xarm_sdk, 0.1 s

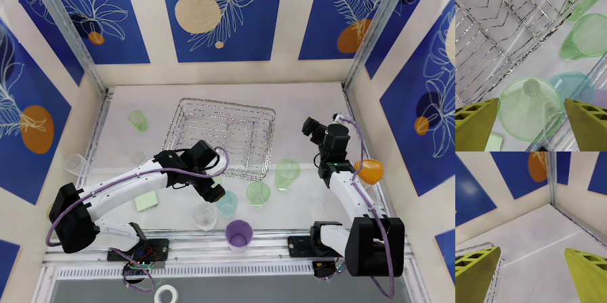R 366 -346 193, 92 -20 -34, -31 -90 -30, 93. L 189 56 135, 24 -33 -91, -80 -59 0, 93. Camera -191 -7 950, 52 0 -85, -2 -100 -1
right.set_servo_cartesian([366.1, -346.4, 192.9, -138.9, -62.8, -56.6])
right.set_gripper_position(850)
left.set_servo_cartesian([188.9, 56.4, 134.7, -179.9, -24.1, -53.5])
left.set_gripper_position(850)

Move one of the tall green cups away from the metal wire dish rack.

right.set_servo_cartesian([366.1, -346.4, 193.0, -138.9, -62.8, -56.6])
left.set_servo_cartesian([189.2, 56.1, 134.9, -179.9, -24.2, -53.5])
left.set_gripper_position(488)
